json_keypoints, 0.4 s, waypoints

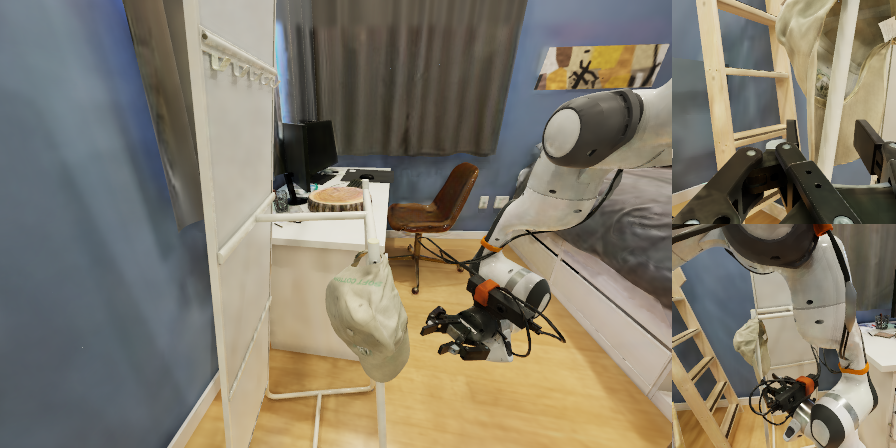R 384 74 42, -5 98 18, 100 4 9, 44. Camera 101 420 481, 84 -38 -39, -43 -90 -3
{"arm": {"points": [390.6, -43.8, 20.3, 352.3, 72.9, 39.1, 416.4, 75.3, 44.7]}}

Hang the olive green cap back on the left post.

{"arm": {"points": [392.1, -49.1, 12.3, 349.6, 65.2, 35.4, 412.9, 70.2, 39.8]}}
